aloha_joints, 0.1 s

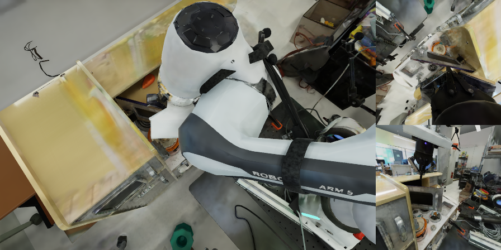R joints -29 -7 54 -133 5 142 56, 509 231 468, 22 8 -97, 54 82 19, 0. Camera 306 333 973, 25 -20 -95, -63 -78 0
[-0.507, -0.120, 0.934, -2.319, 0.087, 2.482, 0.973, 0.00]

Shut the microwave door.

[-0.493, -0.135, 0.969, -2.341, 0.022, 2.372, 1.004, 0.00]
